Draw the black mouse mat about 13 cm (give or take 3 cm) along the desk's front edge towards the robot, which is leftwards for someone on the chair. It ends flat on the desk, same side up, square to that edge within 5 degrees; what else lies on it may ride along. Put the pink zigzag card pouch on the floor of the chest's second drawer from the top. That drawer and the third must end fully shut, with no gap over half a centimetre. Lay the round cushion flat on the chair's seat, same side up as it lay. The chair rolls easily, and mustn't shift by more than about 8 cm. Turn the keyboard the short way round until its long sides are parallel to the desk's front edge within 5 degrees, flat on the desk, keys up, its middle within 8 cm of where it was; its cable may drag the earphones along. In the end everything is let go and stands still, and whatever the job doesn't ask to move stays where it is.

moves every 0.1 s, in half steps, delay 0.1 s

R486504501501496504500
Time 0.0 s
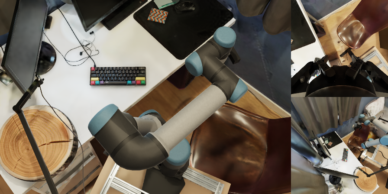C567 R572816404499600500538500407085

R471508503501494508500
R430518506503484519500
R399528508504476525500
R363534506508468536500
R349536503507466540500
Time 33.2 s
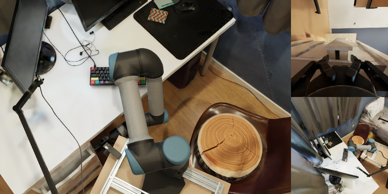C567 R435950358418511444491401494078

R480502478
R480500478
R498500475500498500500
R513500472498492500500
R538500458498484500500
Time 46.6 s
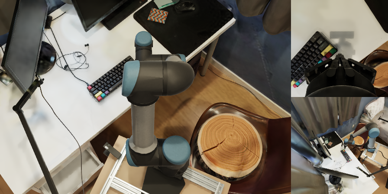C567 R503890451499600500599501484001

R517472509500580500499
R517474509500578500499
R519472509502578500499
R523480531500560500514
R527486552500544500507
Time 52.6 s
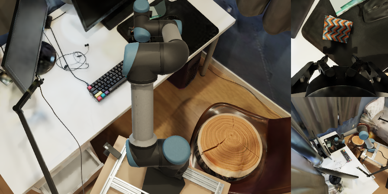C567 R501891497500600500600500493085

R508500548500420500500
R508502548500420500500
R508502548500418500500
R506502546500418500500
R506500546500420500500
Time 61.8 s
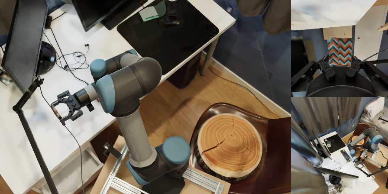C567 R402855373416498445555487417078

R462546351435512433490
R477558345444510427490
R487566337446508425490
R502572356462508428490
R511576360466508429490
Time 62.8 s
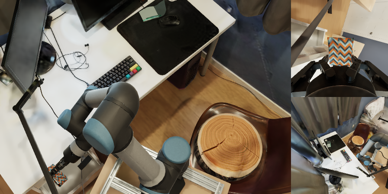C567 R400884314432554451477421444078

R534594449514510448490
R527594472520510455490
R523594486526510460490
R513592504530510467490
R508590514532512469490
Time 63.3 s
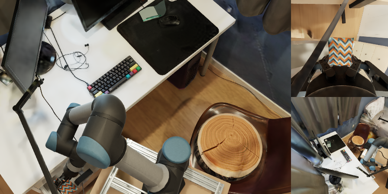C567 R406905307454582466447444437078

R497586530534514478490
R491584539538514480490
R483578550539514487490
R478574553538514491490
R482556542529510495490
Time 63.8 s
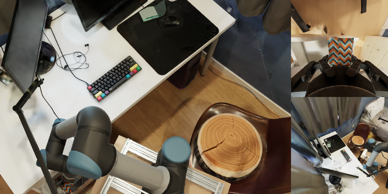C567 R404923315465594496433472432078

R486540530521508498490
R496520511508504499490
R499512504
R503506496
R502504498
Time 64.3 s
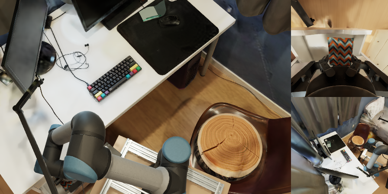C567 R402928321466594509429481432078

R502504498
R502504498
R502504498
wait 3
R498518500
R496536501
R491562503
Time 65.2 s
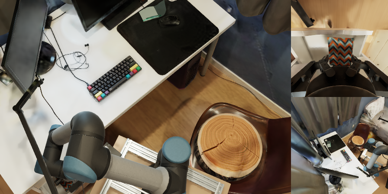C567 R402932321467594509429481432078

R487574502
R487574504502500502490
R487566506
R490552508
R490548510500500502490
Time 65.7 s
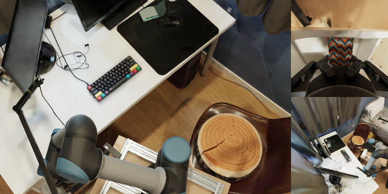C567 R400946321466594509429481432078

R492538509501500504490
R490534508
R493518505
R497508506
hold
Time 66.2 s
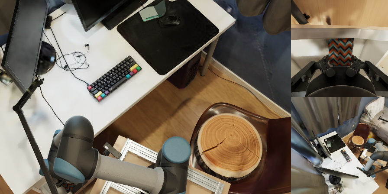C567 R398953322464593510429480432078

hold
hold
R498500502500500500514
R498500502500500500507
R498500502500500500507
hold
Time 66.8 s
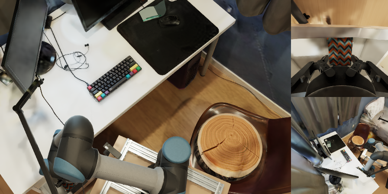C567 R398953323464593510430480432084

hold
hold
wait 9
R507486493498498498500
R513472486
R520448477495506493488
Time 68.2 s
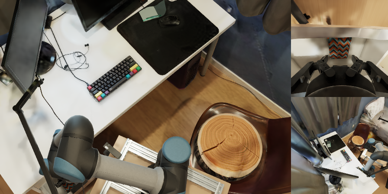C567 R399952322465593509430480432085

R526434470494516491488
R523440474488540490476
R518456481483558491486
R513470486481574493474
R513470486479576492486
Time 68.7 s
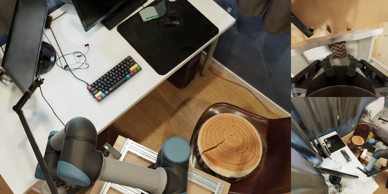C567 R404942317474596509413481454058

R513470484481576493474
R513470486481576493485
R515472482483576493477
R518476479485576493489
R521478475489576492480
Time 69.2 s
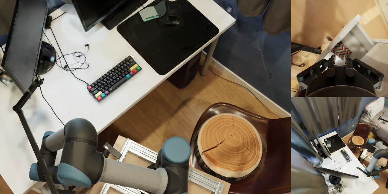C567 R408937314486599506402485515026

R521480473490578490490
R523482474490576490482
R525484472490574490491
R538490458488552488490
R549492444485532483500
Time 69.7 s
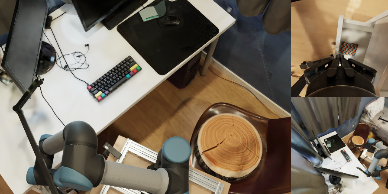C567 R415933308498600502430497571002

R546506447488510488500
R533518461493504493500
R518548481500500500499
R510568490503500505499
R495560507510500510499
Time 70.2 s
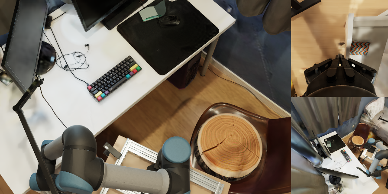C567 R421938300503600496433505574001

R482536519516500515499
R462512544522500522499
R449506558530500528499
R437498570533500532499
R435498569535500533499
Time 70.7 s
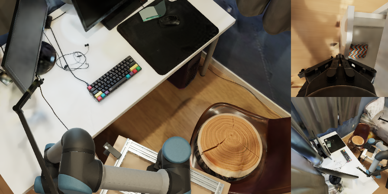C567 R414945308488599512434483573001

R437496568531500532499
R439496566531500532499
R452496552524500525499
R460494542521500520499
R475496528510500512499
